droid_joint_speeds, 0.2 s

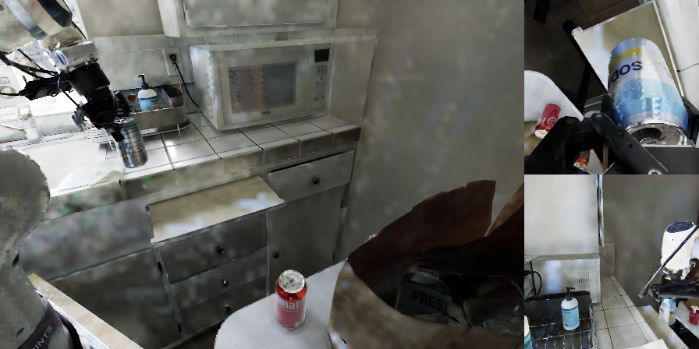R joints 47 -16 -9 -139 -25 115 113, 380 194 355, 14 -33 -93, 89 46 -3, 62. Camera 1 -410 576, 76 42 -50, 47 -88 -3

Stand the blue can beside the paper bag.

[-0.19, -0.05, -0.16, -0.09, -0.11, 0.11, -0.16, 0.28]
